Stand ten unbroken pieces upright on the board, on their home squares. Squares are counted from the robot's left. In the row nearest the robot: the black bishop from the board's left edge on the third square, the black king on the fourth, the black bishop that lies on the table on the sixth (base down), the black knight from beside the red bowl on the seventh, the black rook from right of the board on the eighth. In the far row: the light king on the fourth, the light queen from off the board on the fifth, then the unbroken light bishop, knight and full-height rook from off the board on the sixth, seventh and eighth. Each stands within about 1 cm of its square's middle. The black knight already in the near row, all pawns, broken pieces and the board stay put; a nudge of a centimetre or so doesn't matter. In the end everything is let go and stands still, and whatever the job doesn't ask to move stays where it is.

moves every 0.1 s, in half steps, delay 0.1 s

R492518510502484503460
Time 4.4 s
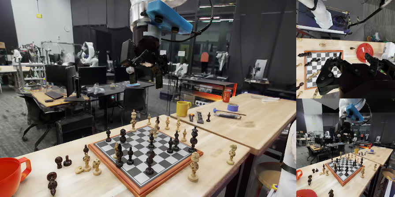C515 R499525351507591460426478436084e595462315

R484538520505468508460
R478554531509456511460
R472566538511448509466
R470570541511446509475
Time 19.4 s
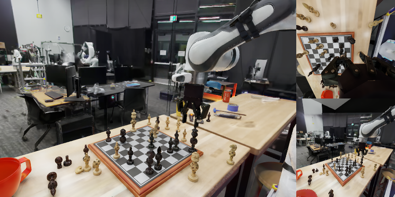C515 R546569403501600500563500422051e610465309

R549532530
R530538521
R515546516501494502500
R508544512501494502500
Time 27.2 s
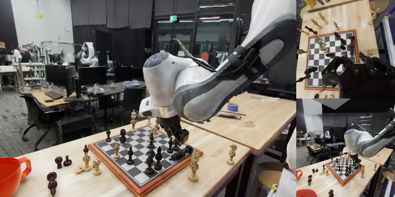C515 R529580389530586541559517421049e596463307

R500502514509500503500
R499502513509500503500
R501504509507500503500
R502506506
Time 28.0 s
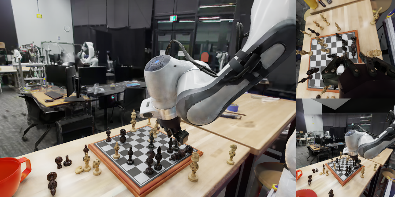C515 R529581391528585544559521422049e595463306

hold
R514520510
R528542520
R528542520
R520554513498504501500
R508556504
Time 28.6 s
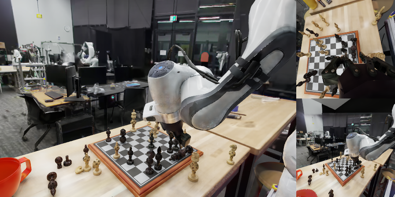C515 R532585394528585545559522422049e593463307

R501552502
R498550501
R497542499
R498536501
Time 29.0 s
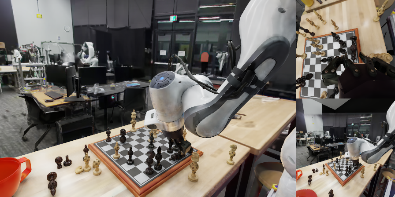C515 R533592394528585545558522422049e589462312

R498530501
R497522502
R497520502
R497520502
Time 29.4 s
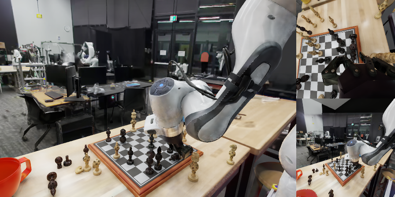C515 R533596394528585544558522422049e586462315

R497520502
R498518504
R498512504
R496508505
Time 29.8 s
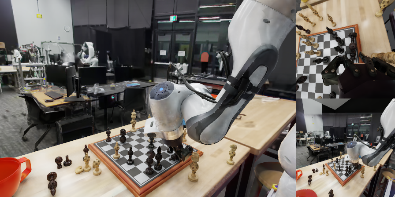C515 R533599393528585544558522422049e585462318

R496502505
R496500505
R494500506
R494500506
R495500503
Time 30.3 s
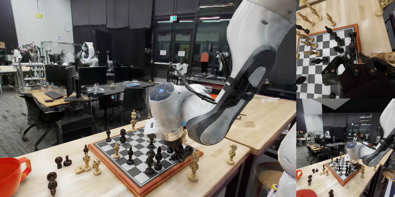C515 R533600394528585544558522422049e584462318

R495500503
hold
hold
hold
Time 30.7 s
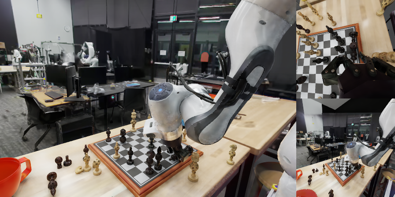C515 R532600394528585544558522421049e584462319

hold
hold
hold
R503498501499500498460
R503498501499500498460
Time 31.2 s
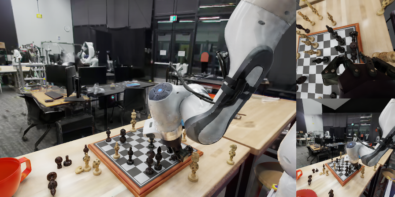C515 R532600394528585544558521421047e583462319

R503498501499500498460
R503498501499500498462
R504498499499500498471
R504498499499500498474
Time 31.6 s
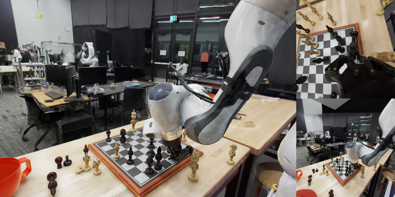C515 R532600394528585544558521421026e583462319

R503498501500500500474
R502498499500500500474
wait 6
R500456500
R500414500
R499374498
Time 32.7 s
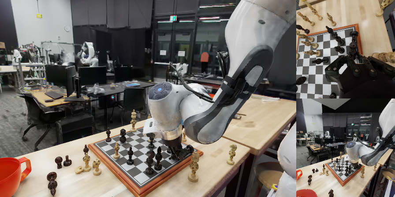C515 R532597394530586542558519421026e586462316

R498350497
R497360492497496509490
R497380488491496515490
R498416487480494525490
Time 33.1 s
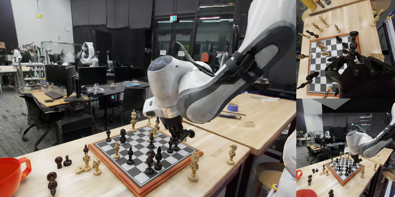C515 R531579395528586542558520421026e596463307

R496442486472494530490
R493464486465492535490
R490478485465492538490
R487486484463492539490
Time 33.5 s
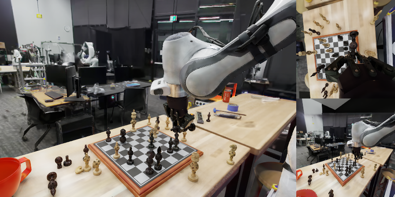C515 R531569394512595528557517420026e608466302

R483490485464492540490
R481492486464492540490
R478492488464492540490
R476492489465492542490
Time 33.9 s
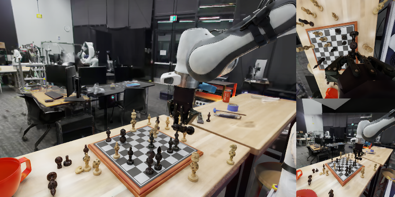C515 R530568392492599509557512419026e615467305

R476492489465492542490
R477492491464492540490
R479492490463492539490
R480494492463492539490
